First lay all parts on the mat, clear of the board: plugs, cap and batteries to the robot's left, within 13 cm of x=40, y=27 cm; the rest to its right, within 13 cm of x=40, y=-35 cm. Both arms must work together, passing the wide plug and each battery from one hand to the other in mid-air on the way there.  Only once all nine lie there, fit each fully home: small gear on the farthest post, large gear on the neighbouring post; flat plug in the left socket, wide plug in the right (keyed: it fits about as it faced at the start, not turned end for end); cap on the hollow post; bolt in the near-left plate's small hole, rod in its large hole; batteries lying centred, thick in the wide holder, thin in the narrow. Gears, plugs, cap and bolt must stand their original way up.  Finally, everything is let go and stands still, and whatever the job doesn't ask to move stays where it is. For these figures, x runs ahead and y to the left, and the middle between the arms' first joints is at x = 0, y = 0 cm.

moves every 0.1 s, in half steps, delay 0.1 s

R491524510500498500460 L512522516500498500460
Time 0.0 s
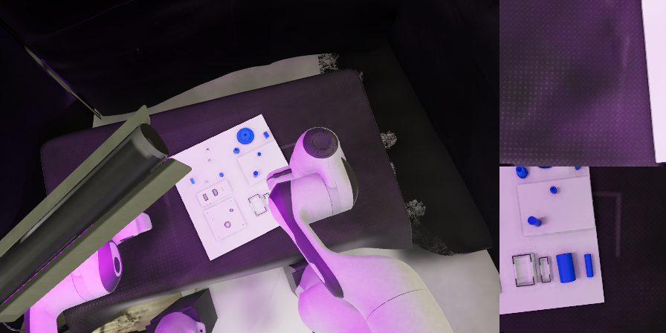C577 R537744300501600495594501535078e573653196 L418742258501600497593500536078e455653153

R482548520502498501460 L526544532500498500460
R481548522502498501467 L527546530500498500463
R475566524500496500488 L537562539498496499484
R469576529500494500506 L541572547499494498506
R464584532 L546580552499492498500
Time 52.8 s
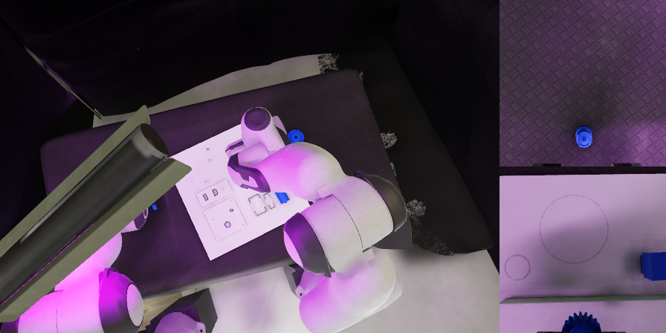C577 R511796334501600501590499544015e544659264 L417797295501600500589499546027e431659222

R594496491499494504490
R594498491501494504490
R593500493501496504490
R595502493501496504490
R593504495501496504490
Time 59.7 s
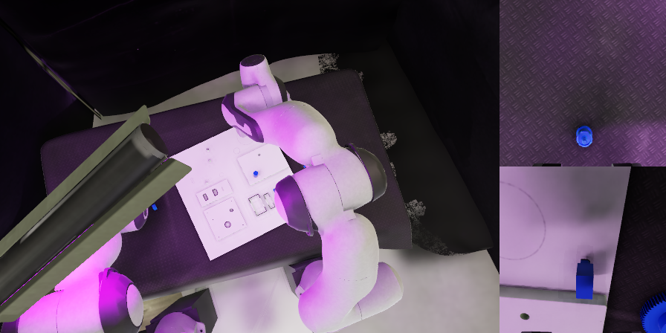C577 R516796348519588457586506550030e540675282 L417797295501600500589499546027e431659222

R496504515493500481500
R501502513497502482500
R506500510499502483500
R509498507498502485500
R509496505498500485500
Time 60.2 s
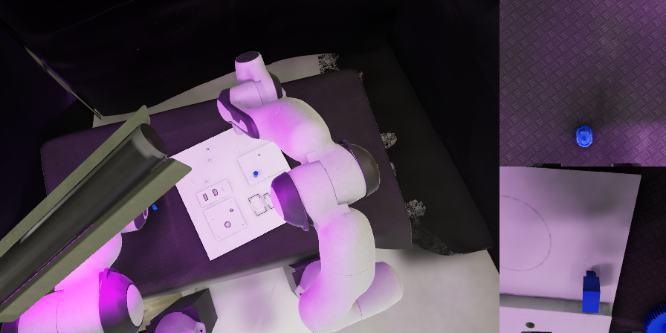C577 R514797349521587455586506550030e538678284 L417797295501600500589499546027e431659222

R509496505500500485500
R505498504499500487500
R504500501500500492500
hold
hold
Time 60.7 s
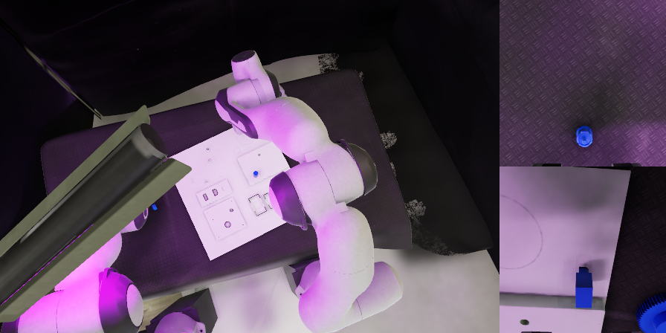C577 R515796350526585454586501550030e537679285 L417797295501600500589499546027e431659222

hold
hold
hold
hold
hold
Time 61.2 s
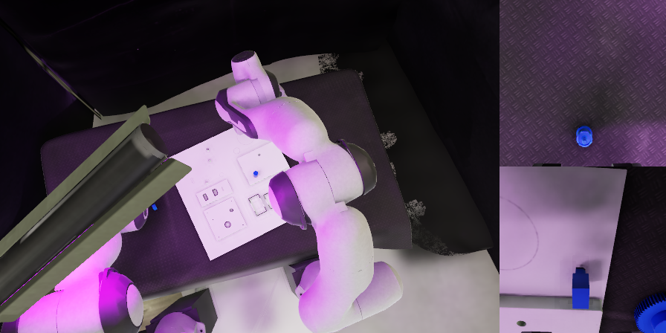C577 R515796350526585454587500550030e537680285 L417797295501600500589499546027e431659222

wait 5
R500516500
R500530500
R498534499
R498542501
R496544505
R495542509
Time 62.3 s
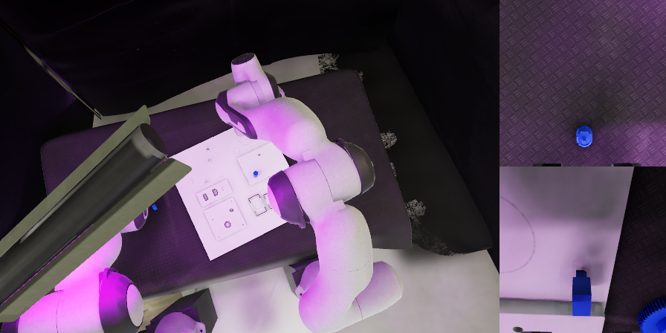C577 R516800349527584453586500550030e537681286 L417797295501600500589499546027e431659222

R495538509
R495530511
R495528511
R495528511
R495530511
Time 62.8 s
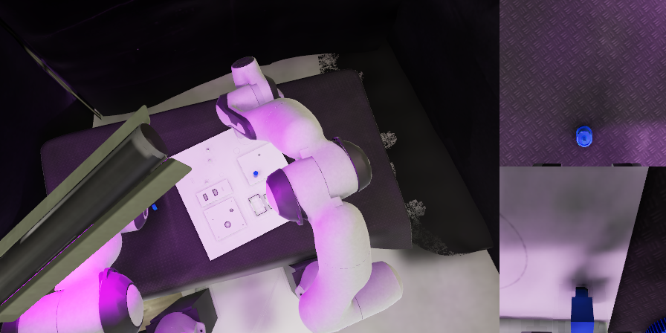C577 R516804349527584453586500550030e536684287 L417797295501600500589499546027e431659222

R495530511
R495524511
R495520511
R495514511
R495512511
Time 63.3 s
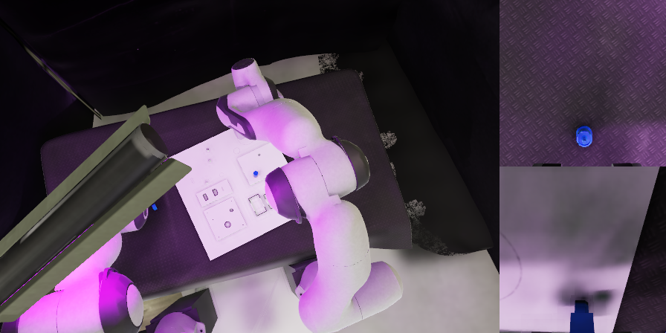C577 R516806349527584453586500550030e536685288 L417797295501600500589499546027e431659222

R495512509
R495512509
R496512507
R499508504
R499504502
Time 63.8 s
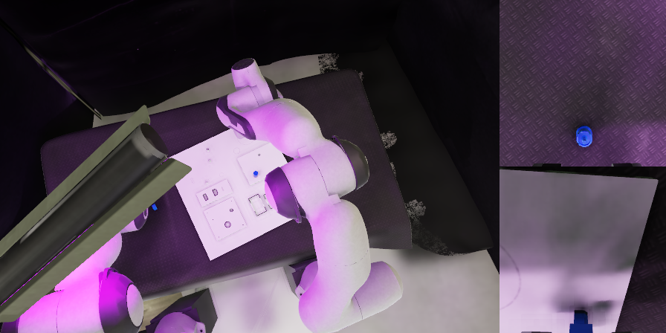C577 R515808350527585454586500551030e536685288 L417797295501600500589499546027e431659222

hold
hold
hold
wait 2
R501500498500500500470
R501500498500500500470
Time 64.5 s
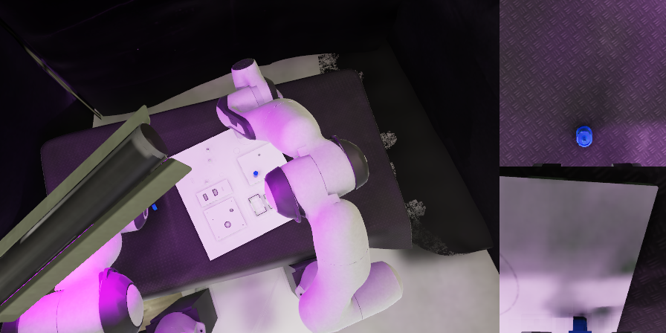C577 R515808350526585455586500551015e536686289 L417797295501600500589499546027e431659222

R501500498500500500485
R501500498500500500489
R501500498500500500489
R501500498500500500489
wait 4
R501480498
R501460498
R501430498 L513484506498486493508
R501404496 L525470513494474486508
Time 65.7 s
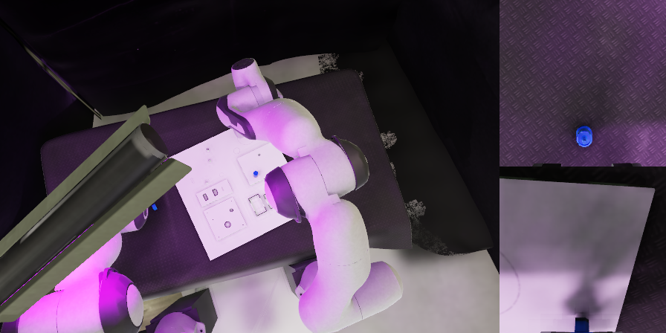C577 R515806351526586456586500551011e536684288 L417797295501600500588499547030e432658222

R502410492 L525468513494474486505
R498410485496514499490 L536458520493468481500
R496414478496530499490 L539454523492462477500
R486418469494544498490 L544448527491456473500
R479420465496552499490 L546444529492454471500
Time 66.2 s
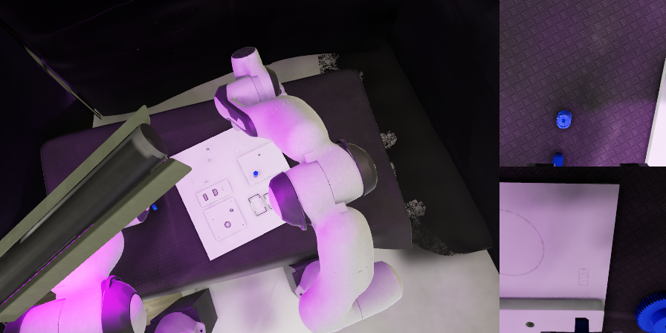C577 R513792351521586454591500542011e538678284 L423790297512599497577493564034e434656219

R468426460496556499490 L545444531492452471500
R459432453496558499490 L546444529492452471500
R452440447494558498490 L546444529490450468500
R447446444494558498490 L548444530490450468500
R443450443494556498490 L547444532490452468500
